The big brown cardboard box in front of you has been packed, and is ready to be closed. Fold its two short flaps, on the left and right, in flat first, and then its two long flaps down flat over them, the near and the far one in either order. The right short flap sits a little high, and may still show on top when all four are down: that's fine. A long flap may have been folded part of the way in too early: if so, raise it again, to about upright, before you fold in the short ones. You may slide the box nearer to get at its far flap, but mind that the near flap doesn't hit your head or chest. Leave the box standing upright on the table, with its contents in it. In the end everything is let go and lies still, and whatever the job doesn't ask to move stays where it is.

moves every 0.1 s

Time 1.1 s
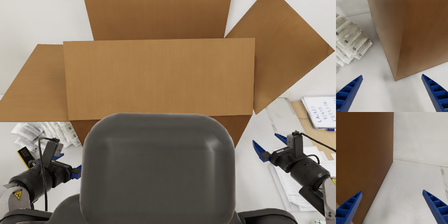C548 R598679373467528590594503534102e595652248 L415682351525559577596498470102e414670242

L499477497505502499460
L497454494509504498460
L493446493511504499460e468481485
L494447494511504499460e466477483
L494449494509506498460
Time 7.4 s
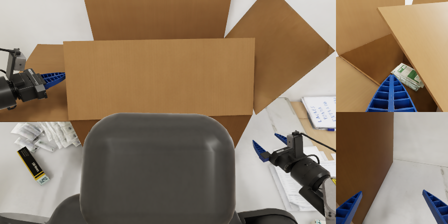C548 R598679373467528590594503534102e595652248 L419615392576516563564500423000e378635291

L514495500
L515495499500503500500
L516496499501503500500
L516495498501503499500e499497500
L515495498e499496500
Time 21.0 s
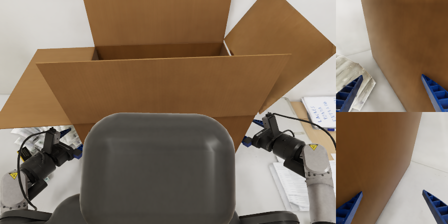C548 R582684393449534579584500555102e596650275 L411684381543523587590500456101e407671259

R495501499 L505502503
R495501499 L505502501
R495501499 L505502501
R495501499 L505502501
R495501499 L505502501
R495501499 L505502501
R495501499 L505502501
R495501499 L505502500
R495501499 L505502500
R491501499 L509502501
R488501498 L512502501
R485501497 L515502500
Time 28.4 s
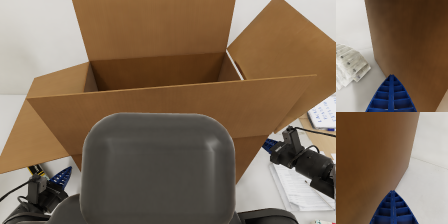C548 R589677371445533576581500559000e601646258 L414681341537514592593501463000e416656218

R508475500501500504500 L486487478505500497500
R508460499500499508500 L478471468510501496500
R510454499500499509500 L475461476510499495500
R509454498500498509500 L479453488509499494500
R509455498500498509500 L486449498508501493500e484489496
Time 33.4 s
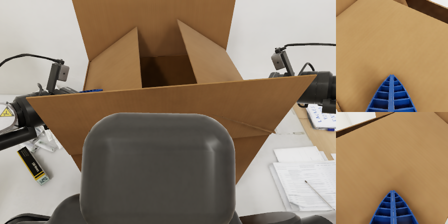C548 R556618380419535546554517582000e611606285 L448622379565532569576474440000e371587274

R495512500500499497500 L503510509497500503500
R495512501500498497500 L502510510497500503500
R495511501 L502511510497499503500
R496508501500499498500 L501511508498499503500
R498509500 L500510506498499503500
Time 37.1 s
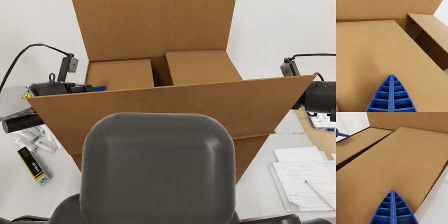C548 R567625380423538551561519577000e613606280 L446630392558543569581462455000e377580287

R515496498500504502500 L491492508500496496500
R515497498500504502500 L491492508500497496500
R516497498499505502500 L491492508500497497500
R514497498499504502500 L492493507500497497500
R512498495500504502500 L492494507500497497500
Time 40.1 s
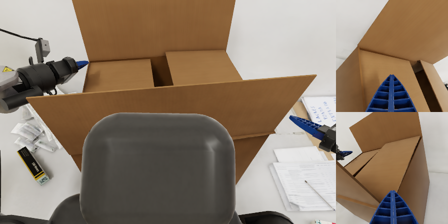C548 R589619347437518576575539553000e608620236 L428620415550528582567428483000e378587295

R501497486 L492497510500497497500
R501497486500502502500 L491497510500497496500
R501497486500502502500 L491498509500497496500
R501498486501502502500 L492498509500497497500
R501497486 L492498509500497497500
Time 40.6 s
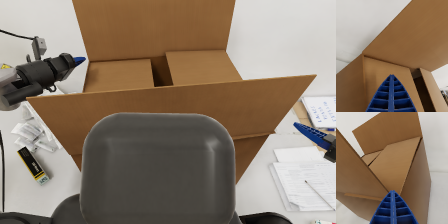C548 R588618340438515577575540552000e605622230 L425619420548525584563423487000e379589297

R501497488500502502500 L493498509500498497500
R496496492500501502500 L492498509500498496500
R490497495 L492498509500497496500
R488496497501499500500 L491498509500497496500
R488496496501498500500 L492497510500497496500
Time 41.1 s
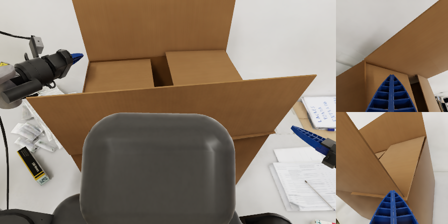C548 R584616337437514577574542553000e602623226 L421618424547522585557418490000e380590300

R488495496 L491497510499497497500
R488496497500499501500 L492498510499497496500
R487496497 L491498510500497497500
R490497497500499501500 L493499507500498497500
R492496502501499500500 L493497508500498497500
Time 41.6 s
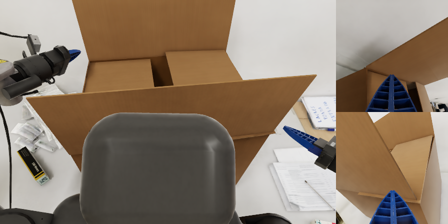C548 R577614335435513575572542555000e601623225 L418616428545520587552415493000e381592303

R492495507501499499500 L492498509500497496500
R489495509500498498500 L491498510500497496500
R489495510500498498500 L491498510500497496500
R490495510501498498500 L491497510500497496500
R490496510501498498500 L492498510500497496500
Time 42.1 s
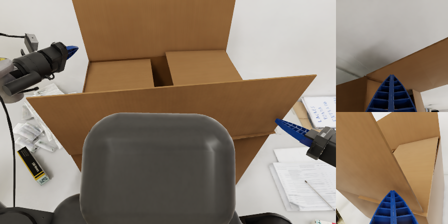C548 R572612340433514573571540558000e604621229 L415615433543517589545411496000e383593306

R489495510500498498500 L491498510500497496500
R492496507 L493499507500498497500
R495497508501498498500 L496499508500498497500
R496497512501499498500 L499499510500498496500
R497496515500499497500 L501499511500498496500
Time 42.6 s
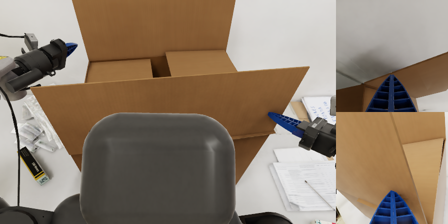C548 R569610345431517571571537560000e608618234 L414615437541515590539408498000e385595309

R497496515500499497500 L500500512500498496500
R497496515500499497500 L500500512499498496500
R496496514500499497500 L499500511499498496500
R496496515500499497500 L499499511500498496500
R497496514500499497500 L499500511500498496500
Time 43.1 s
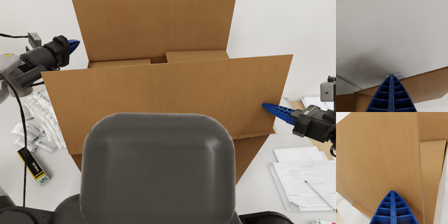C548 R567609351430521568571533562000e611613241 L415614443540513591531405500000e390597314

R498498514500500497500 L503501511500499497500
R498499515500500497500 L505501512499499497500
R498499516500500497500 L506502512499499496500
R498499516500500497500 L506501512500499497500
R498500515500499497500 L506502512500499497500
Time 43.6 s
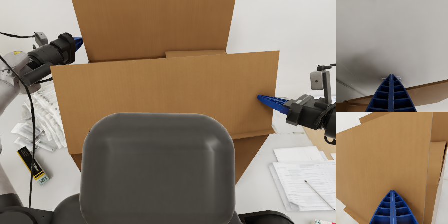C548 R565609359431525567572530563000e614607248 L418615449540511591525403501000e396600320

R498500515500499496500 L506502512499499496500
R498499516500500496500 L508503512499500496500
R498499515500500497500 L510502511500500497500
R499501514500500498500 L510500501499502499500
R499502515500500498500 L511499491499505500500
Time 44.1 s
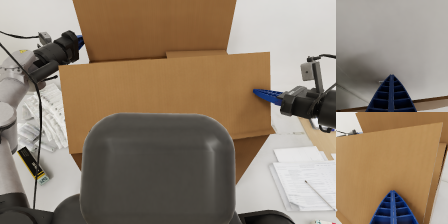C548 R564609366431529566572527563000e615601255 L420615452540510591520402503000e401602323

R498503515499500497500 L511497487499506501500
R498503515 L510496487499506501500
R499503515500500497500 L510495487499507501500
R499504515 L510495487499506500500
R499502515500500498500 L509495487499506500500
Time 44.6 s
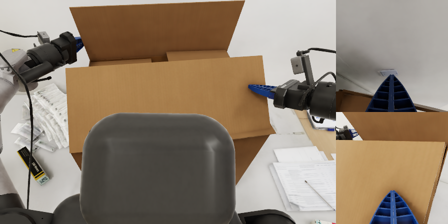C548 R563611373432533565573524564000e614595262 L422613445548513587521402503000e396599319

R499503514500500497500 L508495487500506501500
R499505514 L506497487500504502500
R499507513499500498500 L504500487499504502500
R500508513499500497500 L504500487499504502500
R500507514 L503501487499504501500
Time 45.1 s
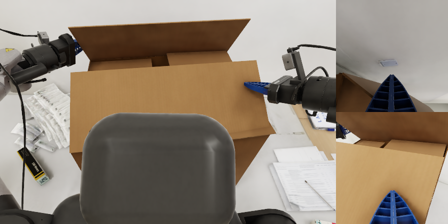C548 R562614379433536564573522564000e613588268 L425612438555515582523403502000e392596316

R500508513499500498500 L503500486499504501500
R500509513499500497500 L502501486499504502500
R500508514499501496500 L502501487499504502500
R501509512499501497500 L502501488499503502500
R501511511 L502501488499502502500
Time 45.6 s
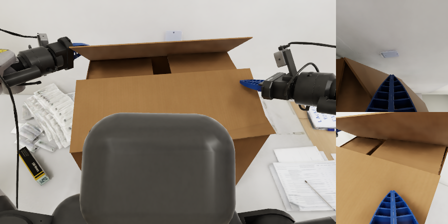C548 R561618385433539564573520565000e609579275 L427613431561518578526403502000e388593312

R502514511499501497500 L501502487499502503500
R501515510498500497500 L500502487500502503500
R500512510499500497500 L500502488500502503500
R501513510498500497500 L501502488499502503500
R500512511 L501502487499502503500
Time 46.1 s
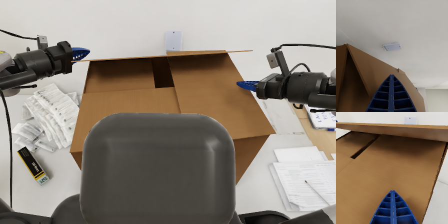C548 R561624390435543562574518565000e605574282 L429614424563522574530405502000e385591307

R500513511499500498500 L501502487500502503500
R500513509499500497500 L500502488500502502500
R502505505 L500502488500502503500
R504498501 L500502487500502503500
R505495499 L501502487500501503500
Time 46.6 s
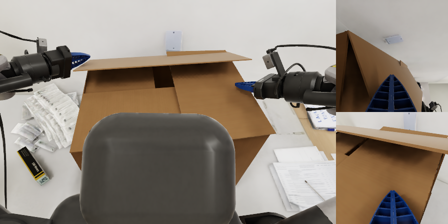C548 R561627392435545561574517565000e602573286 L431615417566525571534406501000e382589302

R505494499 L500502487500501504500
R505494500 L501501487500502503500
R505494500 L500501488500502503500
R505494499 L500502487500501503500
R504495499 L500501489500501503500
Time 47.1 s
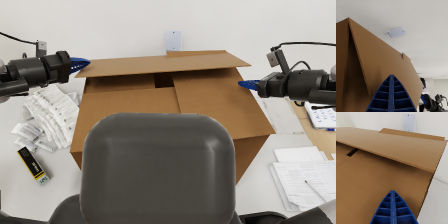C548 R563624391435545561574517565000e603573285 L432616410567528568539408500000e379587297

R504495500 L500502489500501503500
R505495500 L500503488500501503500
R505494499 L499503488500501504500
R505494499 L499503488501501504500
R505494500 L500502488501502504500
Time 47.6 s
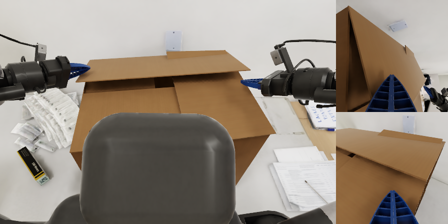C548 R565622390435545561574517565000e604573284 L433617403568532566544410498000e377585292

R505494500 L500503487500502504500
R505494499 L501502487500501504500
R504495499 L500503490500501503500
R505495500 L499504491501501503500
R505495499 L499506489501502504500
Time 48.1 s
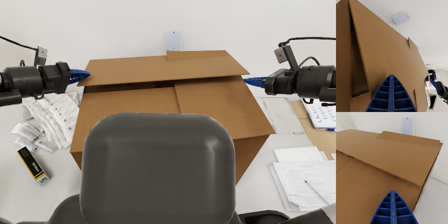C548 R566619390435545561574517565000e604573282 L434619396569536563550413496000e376585288

R505494499 L499506488501502505500
R505494499 L500506488500502505500
R505494500 L500506489500501504500
R505494500 L500506489501501504500
R505494499 L499506490501502504500
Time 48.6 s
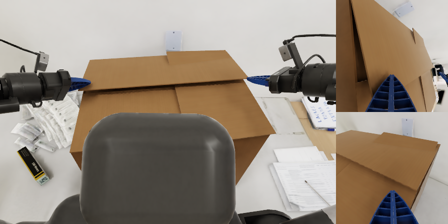C548 R568617389435546561574517565000e604573281 L435623390568541560556417493000e374585284

R504495500 L499504493500501503500
R504496500 L499506496500501503500
R504496500 L499508498501501503500
R504496500 L498510498501501503500
R504496500 L498510499500500503500
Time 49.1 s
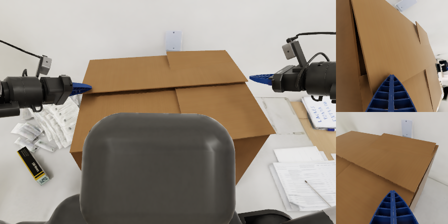C548 R570615388435545561574517565000e605573280 L436627387568544558560420491000e374585283

R503497500 L497508500500500503500
R503497500 L498507500
R503497500 L498507499500500502500
R503497500 L498507499500500502500
R503498500 L498505500500500502500
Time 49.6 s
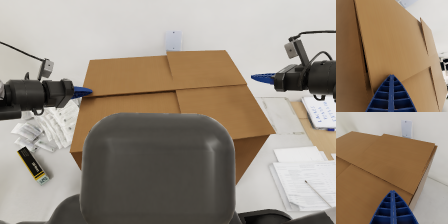C548 R570614387435545561574517565000e605573280 L436630386567547557562422490000e374585283

R503498500 L498505501
R503498501 L499505501501500502500
R502498501 L499505500
R502498500 L499506500500501502500
R502498500 L498506500
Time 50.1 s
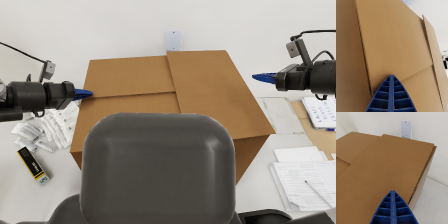C548 R571613387435545561574517565000e605573280 L436632385567548557564424489000e374585283

R502497500 L498506500500500502500
R503497500 L498506500
R503498501 L498505500500500502500
R503498501 L498505501
R502499500 L499504501
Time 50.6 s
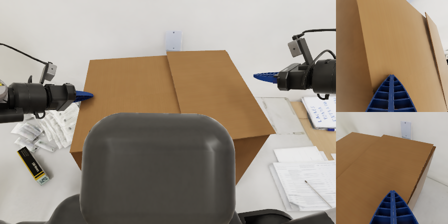C548 R572612387435545561574517565000e605573279 L436634385566549556565425489000e374585283

L499503501
L498503500
L498503500
L498503500
L498503500
L498503500
L498503500
L498503500
R502498498500500500540 L496499497501501502500
R505497496501500500540 L494494494502502503500
R506496495501500500540 L492490493503502503500
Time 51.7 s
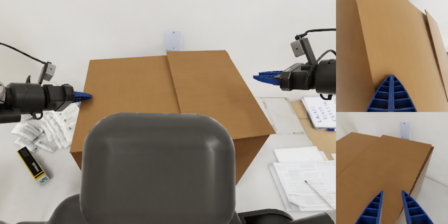C548 R573612386436545562574516565037e606574278 L434633383566551555567427486000e373585282

R506496495500499500540 L492487495504502502500
R505495495501499500540 L493485495504502502500
R507496496501500499540 L493485495504502502500
R504496496500499500528 L494488497503501501500
R505496496501499500513 L493489496503501502540
